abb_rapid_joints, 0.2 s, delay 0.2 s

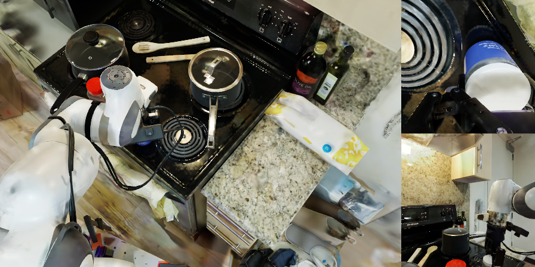R joints 22 -14 -8 -147 1 142 -21, 447 119 50, 11 8 -99, -57 82 0, 67. Camera 77 -267 1003, 40 19 -89, 40 -92 -1
MoveAbsJ [22.0,-13.6,-8.1,-147.4,1.4,141.5,-20.9], vmax, fine, tool0;
g_MoveTo 67.3;

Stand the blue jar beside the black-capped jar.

MoveAbsJ [22.1,-11.9,-7.7,-146.3,1.7,142.7,-19.4], vmax, fine, tool0;
g_MoveTo 26.7;
